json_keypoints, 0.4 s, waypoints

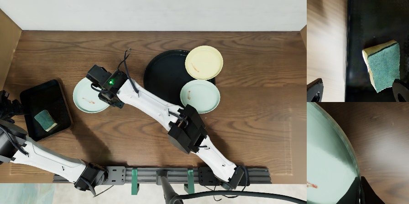R 306 216 96, 10 29 -95, -39 -87 -31, 3. L 232 606 91, 4 -18 -98, 50 -85 18, 72. Camera 63 36 787, 32 0 -95, 1 -100 0
{"right": {"points": [293.9, 180.8, 210.3, 310.2, 225.6, 99.6, 301.5, 205.8, 92.6]}, "left": {"points": [226.3, 627.9, 209.1, 254.5, 567.6, 99.3, 208.5, 645.1, 83.1]}}

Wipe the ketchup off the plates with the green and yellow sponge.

{"right": {"points": [288.8, 183.4, 211.4, 306.0, 226.1, 100.1, 298.5, 208.5, 94.0]}, "left": {"points": [224.6, 560.6, 225.7, 259.4, 515.7, 109.2, 195.4, 589.4, 102.8]}}
